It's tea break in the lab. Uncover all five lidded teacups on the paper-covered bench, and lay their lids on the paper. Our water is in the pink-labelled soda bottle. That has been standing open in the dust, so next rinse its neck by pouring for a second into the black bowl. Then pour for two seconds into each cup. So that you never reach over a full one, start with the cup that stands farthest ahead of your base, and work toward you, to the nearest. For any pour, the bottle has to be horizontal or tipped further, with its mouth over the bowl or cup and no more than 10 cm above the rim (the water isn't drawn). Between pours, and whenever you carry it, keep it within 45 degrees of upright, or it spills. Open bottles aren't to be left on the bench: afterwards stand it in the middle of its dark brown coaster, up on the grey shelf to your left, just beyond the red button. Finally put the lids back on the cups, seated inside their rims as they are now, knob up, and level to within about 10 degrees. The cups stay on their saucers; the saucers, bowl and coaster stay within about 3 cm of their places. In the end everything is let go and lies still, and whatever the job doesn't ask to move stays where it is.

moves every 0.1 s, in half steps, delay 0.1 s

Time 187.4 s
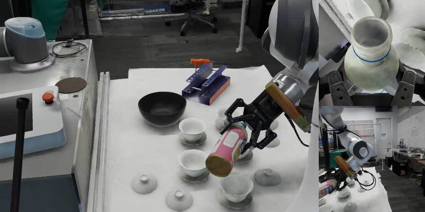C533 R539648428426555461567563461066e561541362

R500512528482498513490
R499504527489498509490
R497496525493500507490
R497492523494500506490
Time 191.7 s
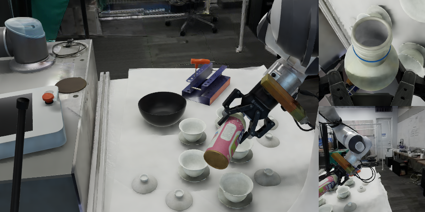C533 R539645436432569475573563473066e559536354

R514470494548494474490
R516472499547494473490
R516472504548494472490
R514470508548494472490
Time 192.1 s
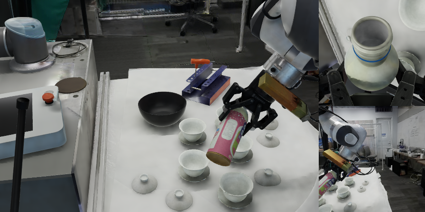C533 R540640437441581493581557487066e557528340

R513470510548494472490
R513472513548494472490
R504476507547490473490
R492478500547486473490
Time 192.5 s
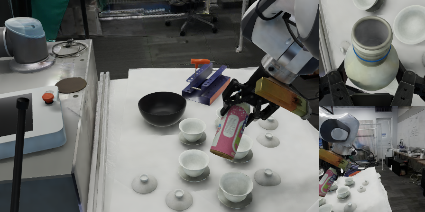C533 R542636440453587513588548499066e556525327

R465484482535478479490
R439486465527472484490
R423488455517470491490
R419490454511470494490
